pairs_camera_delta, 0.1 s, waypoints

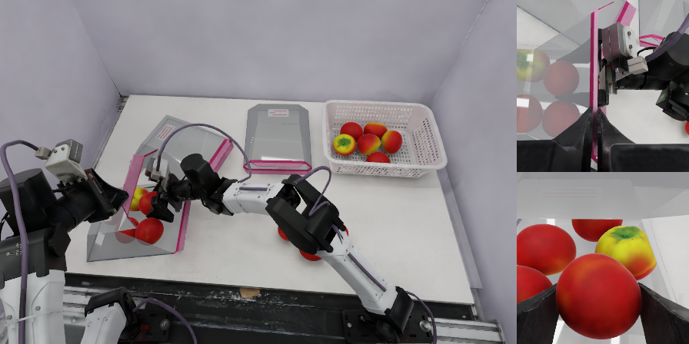R -293 85 871, -97 15 20, -1 -81 58, 71. L -296 47 682, 22 -43 87, 91 -23 -34, 3. Camera 838, -3 -57 -82

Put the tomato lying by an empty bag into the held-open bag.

R: position x=+1 y=-4 z=+2 rotation rx=+0.3 ry=+1.3 rz=+1.3 grip=+17 | L: position x=+0 y=+0 z=+0 rotation rx=+0.1 ry=+0.0 rz=+0.1 grip=-3
